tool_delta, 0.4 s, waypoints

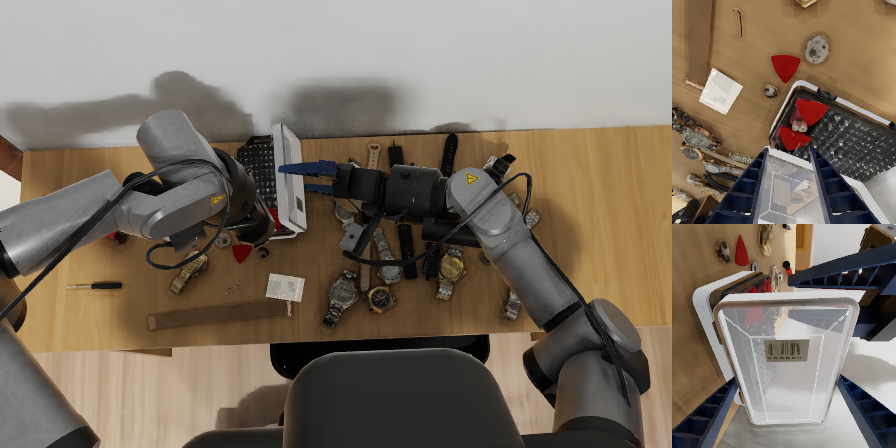R -63 968 310, -95 25 19, -26 -97 -2, 93. L -112 966 245, 20 98 1, -51 10 86, 40. Camera 1050, 0 97 24, 100 0 0

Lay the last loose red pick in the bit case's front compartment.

R500500500500500500490 L524497507495508452499
